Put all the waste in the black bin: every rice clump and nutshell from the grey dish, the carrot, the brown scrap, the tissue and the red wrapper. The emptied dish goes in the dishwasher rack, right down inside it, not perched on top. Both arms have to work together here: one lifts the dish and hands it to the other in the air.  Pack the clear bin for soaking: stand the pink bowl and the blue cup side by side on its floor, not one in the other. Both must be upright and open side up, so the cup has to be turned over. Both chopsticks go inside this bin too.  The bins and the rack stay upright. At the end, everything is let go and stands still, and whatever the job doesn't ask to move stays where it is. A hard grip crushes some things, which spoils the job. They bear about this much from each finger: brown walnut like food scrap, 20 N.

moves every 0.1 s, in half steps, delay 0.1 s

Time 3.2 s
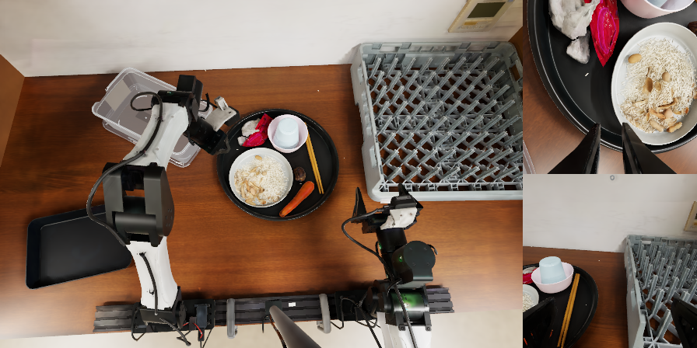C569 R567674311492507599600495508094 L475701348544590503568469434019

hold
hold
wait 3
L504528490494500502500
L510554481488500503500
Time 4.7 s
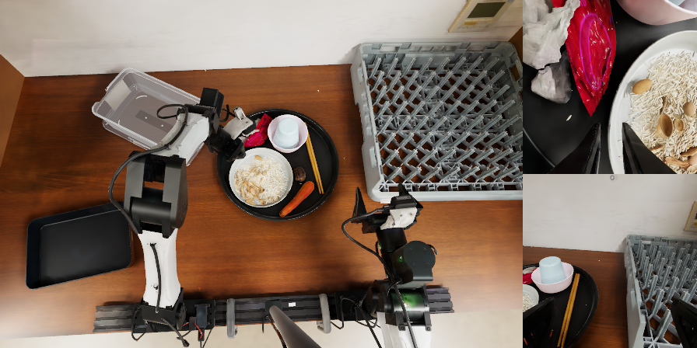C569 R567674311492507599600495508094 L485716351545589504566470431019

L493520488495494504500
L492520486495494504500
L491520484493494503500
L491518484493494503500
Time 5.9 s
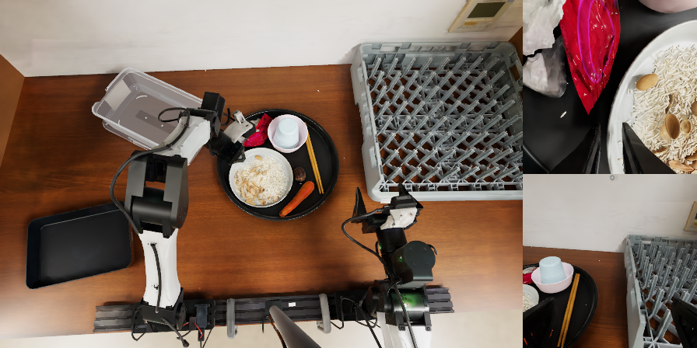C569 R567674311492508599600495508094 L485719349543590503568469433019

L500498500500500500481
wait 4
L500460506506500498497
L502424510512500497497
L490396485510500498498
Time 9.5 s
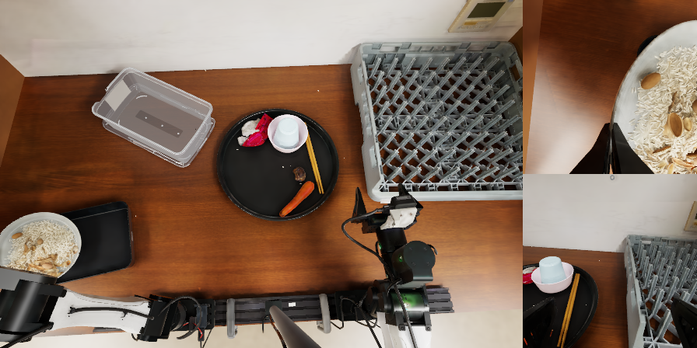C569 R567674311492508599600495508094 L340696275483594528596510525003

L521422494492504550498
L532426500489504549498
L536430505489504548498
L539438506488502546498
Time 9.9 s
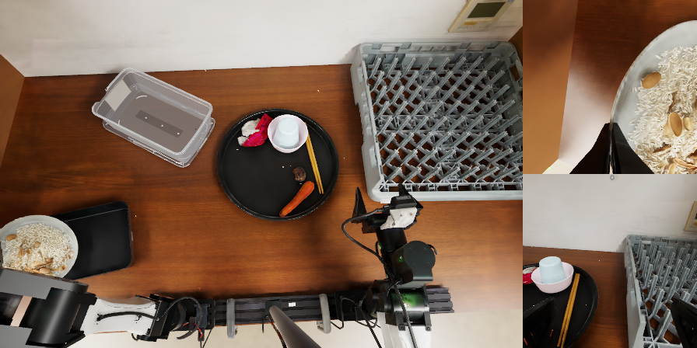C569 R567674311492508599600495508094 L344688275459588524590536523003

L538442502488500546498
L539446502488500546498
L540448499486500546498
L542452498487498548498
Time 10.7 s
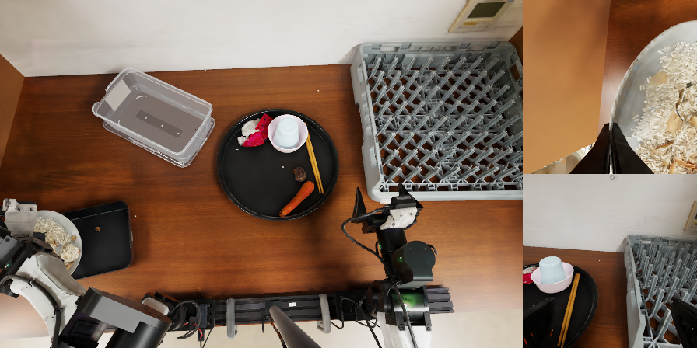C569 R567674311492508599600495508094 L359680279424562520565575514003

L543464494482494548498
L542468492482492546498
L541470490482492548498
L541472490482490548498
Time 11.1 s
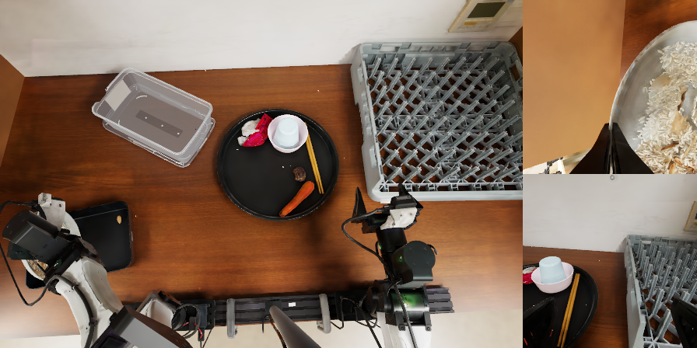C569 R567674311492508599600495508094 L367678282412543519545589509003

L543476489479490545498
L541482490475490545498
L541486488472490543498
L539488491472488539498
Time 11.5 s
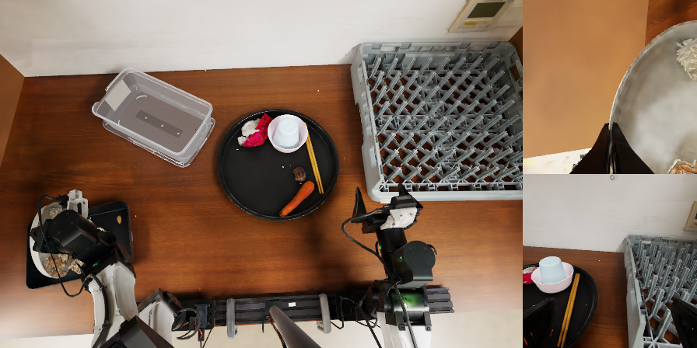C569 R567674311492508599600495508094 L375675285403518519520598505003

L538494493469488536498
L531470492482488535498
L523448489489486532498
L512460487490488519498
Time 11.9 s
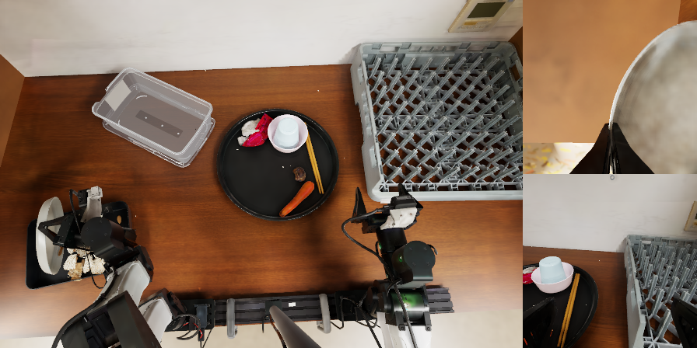C569 R567674311492508599600495508094 L380669287401496516497600504003

L506486489488490507498
L503498490490494502498
L502496495494496502498
L500496496
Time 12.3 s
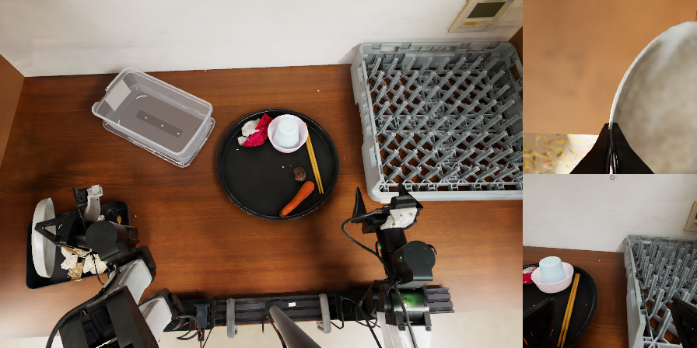C569 R567674311492508599600495508094 L381667286401495513494600499003

L500496496
hold
hold
hold
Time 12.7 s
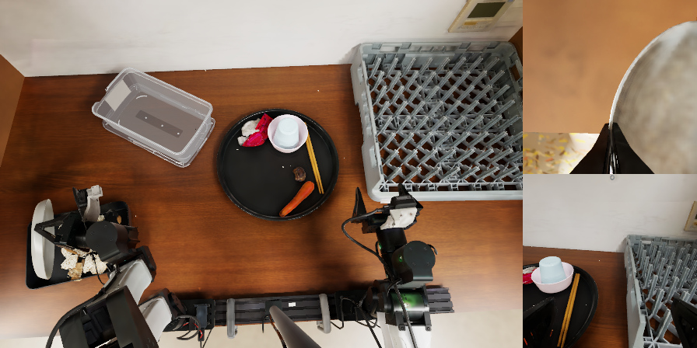C569 R567674311492508599600495508094 L381667285401494512494600498003

hold
hold
L510472503512506504498
L517444504524512507498
L531412524538530509498
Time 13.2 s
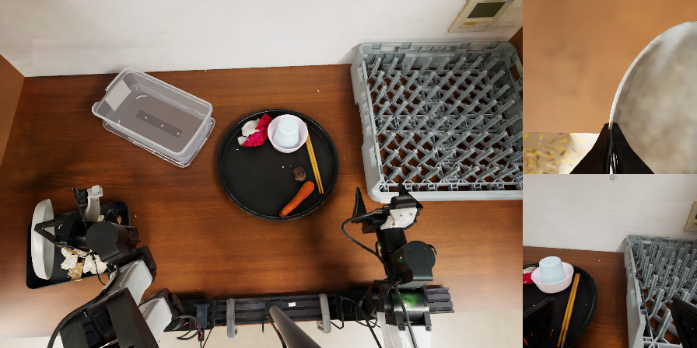C569 R567674311492508599600495508094 L382664285401493513493600500003

L540396547548546507498
R493504514491496499460 L552396583550564495498
R484510526480492497460 L562396607550574485498
R472494539479488495460 L581410623551582471498
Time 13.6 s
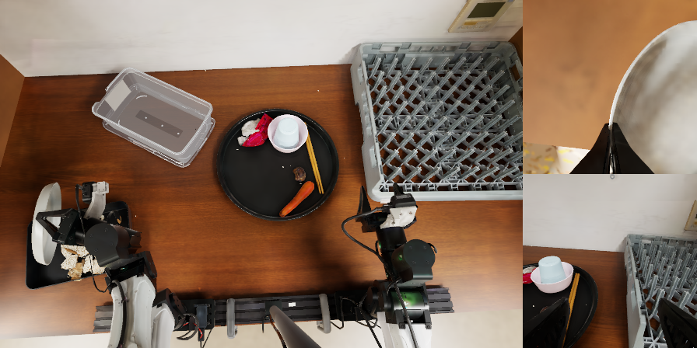C569 R567678313492515599600496508055 L389656293407495536499599512003

R459452544493482494467 L597418629553584460498
R449416557503476492480 L614432631551584450498
R445414563501474491495 L626438628550582441498
R434412573499468492500 L641452621543576435498
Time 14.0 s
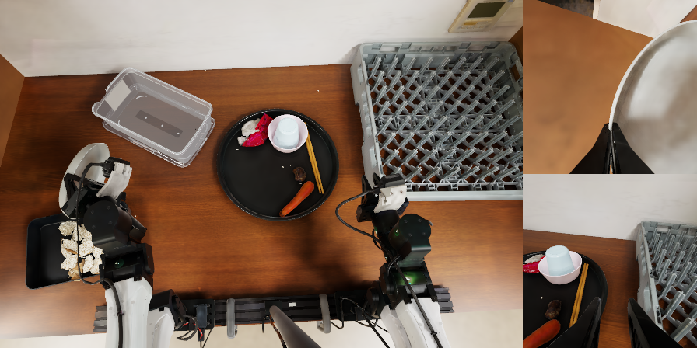C569 R560674321483524596598495519023 L405651314430506571529593522003

R425404582501464491500 L648466613535570432498
R413400590500460489500 L657478601529560432498
R406400593498456490500 L657484592525552432498
R401408591496454489500 L659486585520542436498
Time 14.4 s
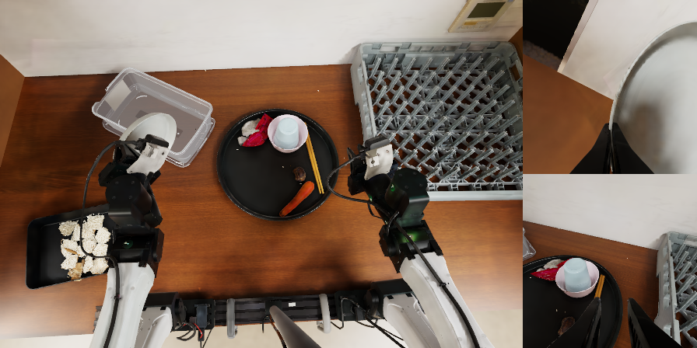C569 R549664336468534589593493536023 L431653331463515591563577513003

R398410590494452490500 L659480581516534438498
R399420581494452490500 L659472575517526439498
R404424577494452490500 L652468569515518440498
R411438559494454490500 L626468551512510444498
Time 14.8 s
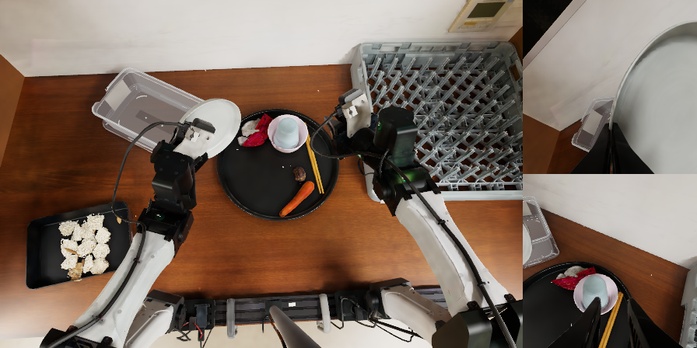C569 R535656350452546575582494556023 L460656344488521597582558498003

R418448548494456491500 L604466538512502448498
R435466520493464494500 L565460522511498457498
R451482500494470496500 L540458514510494466498
R467482494499480498500 L514458509509494475498
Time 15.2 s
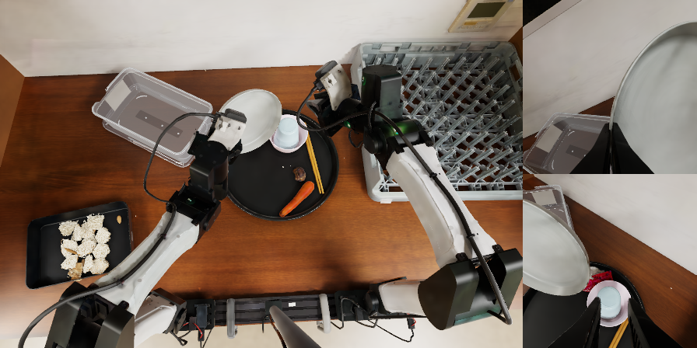C569 R526654355443556560572497570023 L475657347496521598591542495003

R477478501507486502500 L506462510509494484498
R483476505508490503500 L500466511508494488498
R484476504507492502500 L502466510509496490498
R485476506507492502500 L502466510509496490498
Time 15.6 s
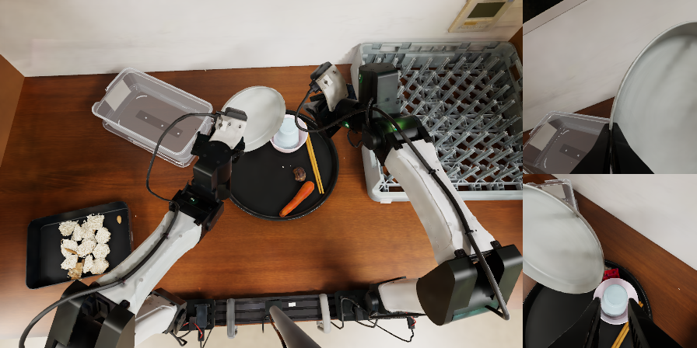C569 R525655354442557558569497572023 L475656347495521598592539496003

R485478506507492502500 L504466509507498491498
R488482503505494502500 L503472507505498491498
R492492501 L501482504504498494498
R494496502 L500496500
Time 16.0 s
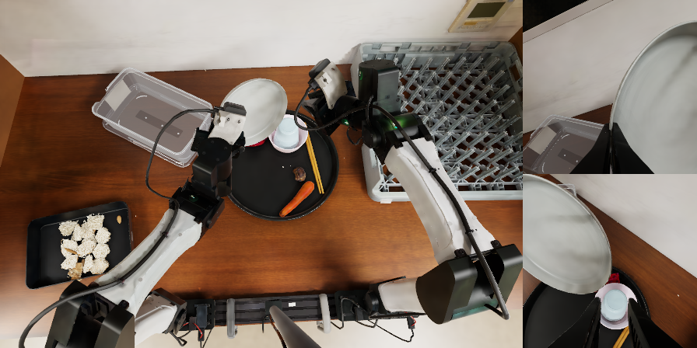C569 R524652354440555558567496574023 L476652348495517598594535499003

R497496503
hold
hold
hold
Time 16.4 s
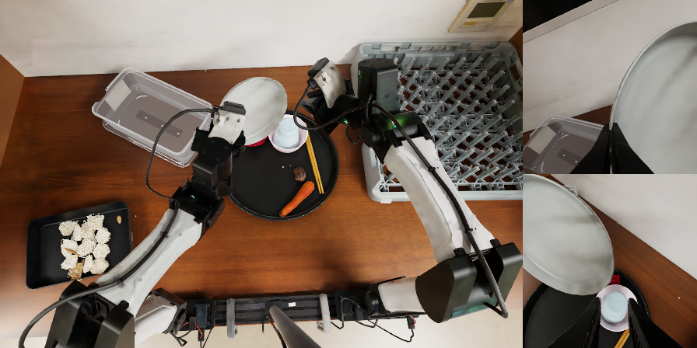C569 R523652355439555558567496574023 L476652348494517598594534499003

hold
R487522522496500500500
R475544545490498497500
R456564558488496498500
R448568557488496498500
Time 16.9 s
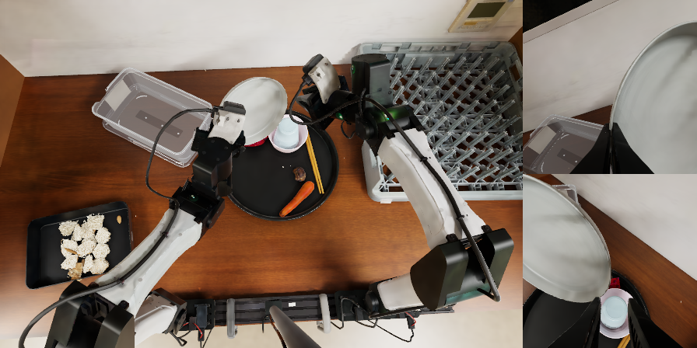C569 R519657361439557555565498576023 L476652348494517598594534499003

R448558547493496498500
R453546538495498498500
R465526527497502499500
R476510520500504500500
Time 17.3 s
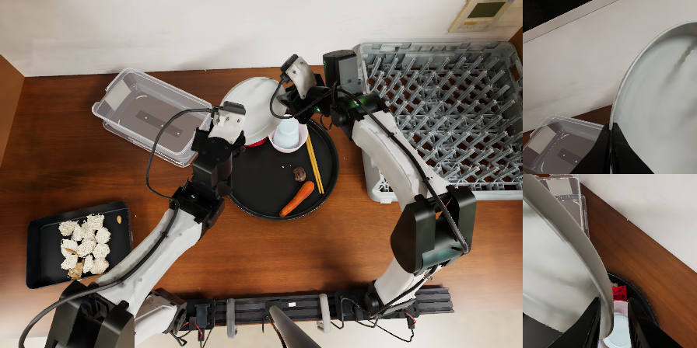C569 R510666367436559550561500579023 L475652348492517598594535501003

R491504514500506500500 L504500500
R498504512500506500500 L509500501500508500498
R502504510500508500500 L511500500500508500498
R503504507500508500500 L511500500500508500498
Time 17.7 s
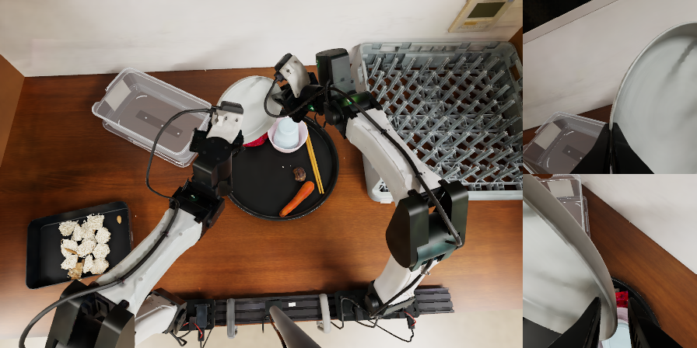C569 R508666368436558550561499579023 L474652348491517598594535503003

R505506507499508498500 L513500499500508500498
R505508507497506499500 L513500499500508500498
R504506505 L513500499500508500498
R504506505 L513500499500506500498
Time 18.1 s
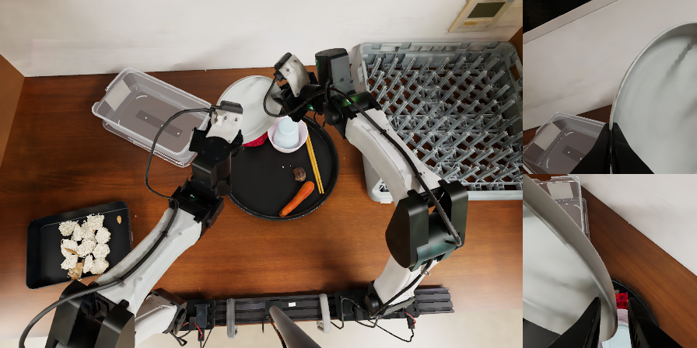C569 R508665368436558550562500579023 L474652348491517598594535502003

R504506505 L512500497500506500498
R504506505 L510500498
R504506505 L510500498
R504504505 L510500498
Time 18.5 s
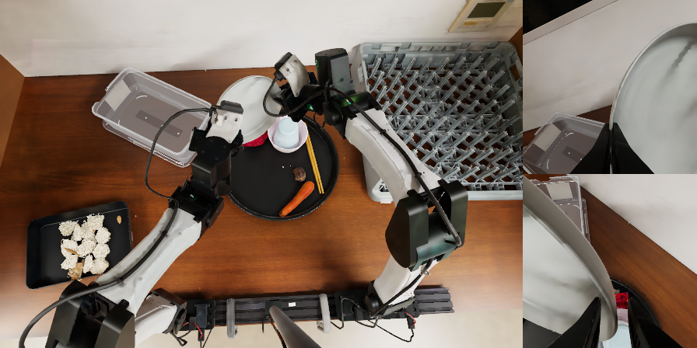C569 R508666368436558550562501578023 L474652348491517598593536502003

R504504505501502497478 L510500498
R504504505501502497478 L510500498
R509504505501504497494 L512500497
R506504504 L512500497
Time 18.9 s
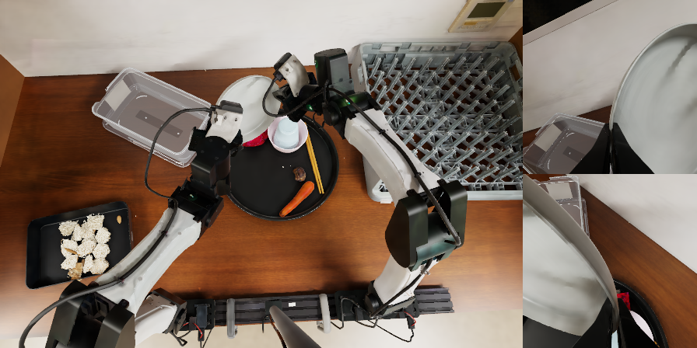C569 R508666368436558550562501578005 L474652349491517598593536502003

R506504504 L512500497
R506504504 L512500497
R506504504 L512500497
R506504504 L512500497
R506504504 L512500497
R506504504 L512500497
R506504504 L512500497499504498527
R506504504 L512500497499504498527
R504506500 L504500499499500498517
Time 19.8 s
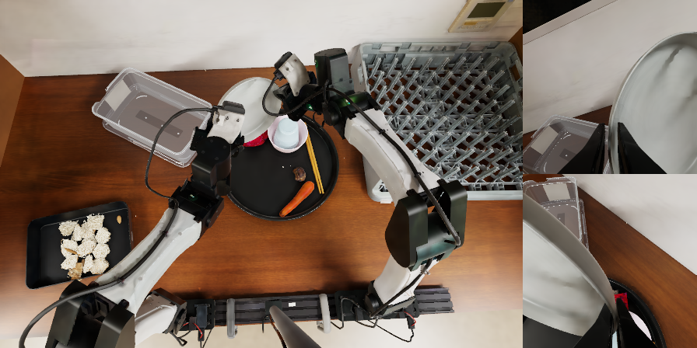C569 R509667370438559553565499576004 L479652348500518598593535494028

R500498494 L473498502500486500500
R497494493 L467498503500484500500
R497494493 L468498502500484500500
R497494493 L466486475504486499500
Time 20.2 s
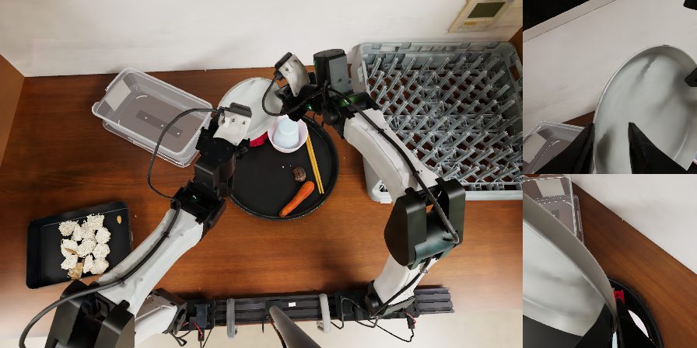C569 R509667370439559553565499576003 L479652348501518598594534493029

R497494493 L462472448507486497500
R498494494 L475474426506490498500
R500494494 L492498419498494501500
R516492487 L526544436480504508500
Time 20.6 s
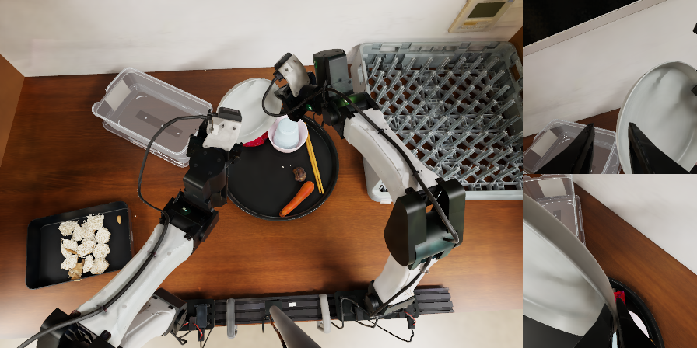C569 R508667369438559552564499577003 L476644339498513599595531498029

R533490480504502499498 L547572451468512513500
R570484476508506493498 L578604469455526516500
R606472484515510490498 L601612479445534513500
R640462496523512487498 L623622485435540511518
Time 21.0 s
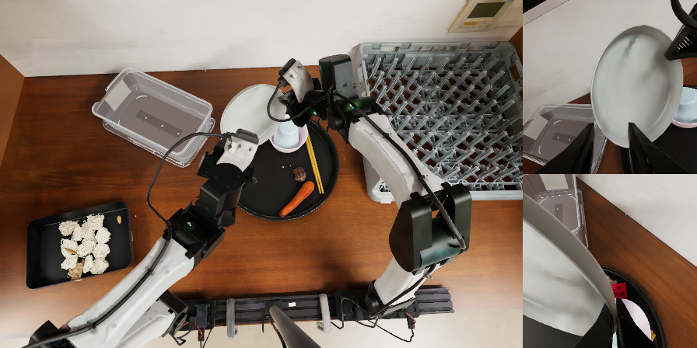C569 R516667366440560553565497576003 L486659331506538592589539478029

R657468500525514481498 L640622483431542506518
R664474501526512479498 L641622476429538500509
R662480500525512477498 L638622469426534499500
R662480500525510477498 L626616465428526498500
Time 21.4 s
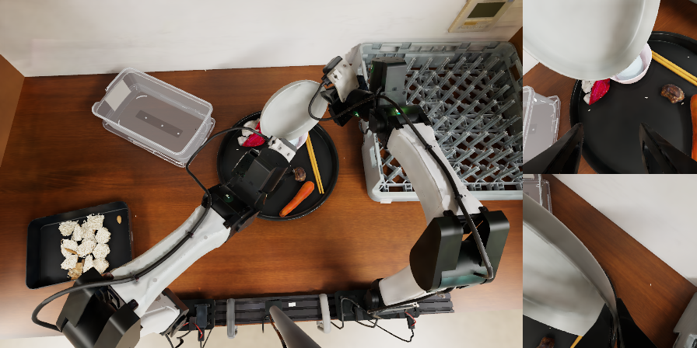C569 R544663368452558566571482568003 L506680328517573566579530447047

R660478501525508477498 L618610462430520498500
R660478501525508477498 L594592456439514498500
R659478499525508477498 L574580449444510499500
R660478497525508477498 L547554451457506500500
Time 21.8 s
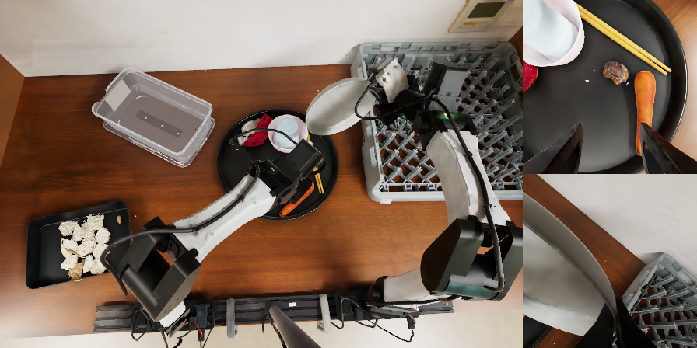C569 R573661369464554576574467558003 L521696322519592535573511433047

R660480497525508477498 L531538460469504497500
R661482498523508478498 L517522472482502498500
R660486503522508479498 L512518482489502500500
R663488509522508479498 L509516490492502501500
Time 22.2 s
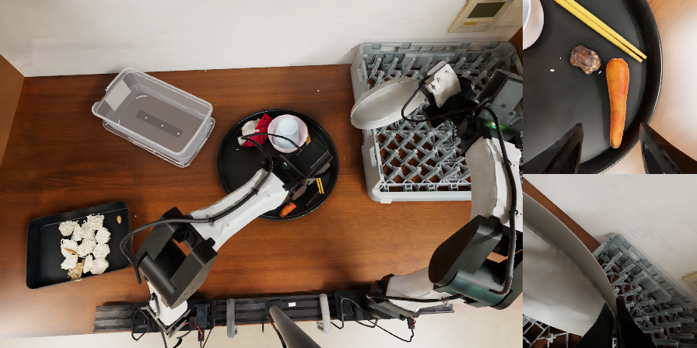C569 R601658368477547585574451547003 L524698318521595525573502432047

R665482510523508476498 L507518491494502502500
R647476502522506479498 L505520491494502502500
R628474497520506481498 L503520492495502504500
R586478494516502485498 L502516493
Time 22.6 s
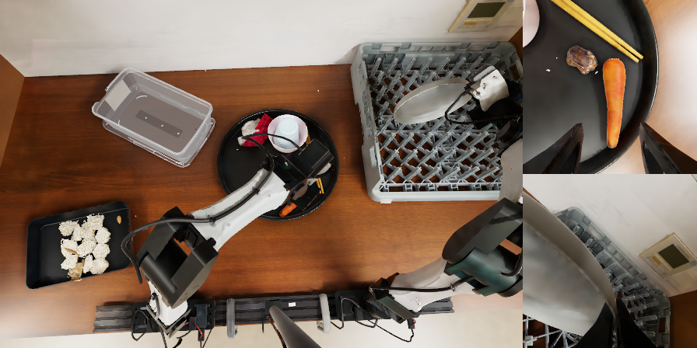C569 R627656368488539591570439536003 L524700317520595523573501431047

R556482495511500489498 L500508496
R529488502507500495498 L502502499
R517490506
R516496507
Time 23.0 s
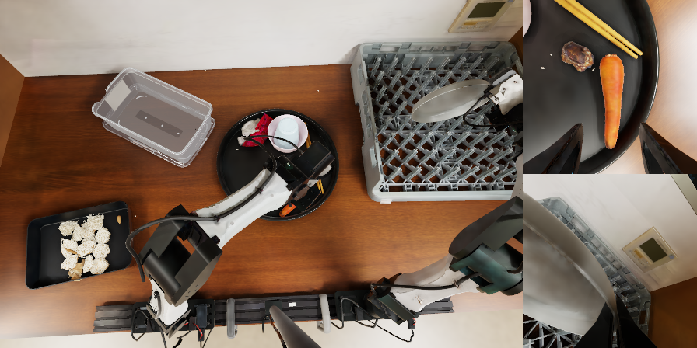C569 R632654366489536593568434533003 L525701317520595522572501431047

R515496505
R515498505
R515498505
R514498503
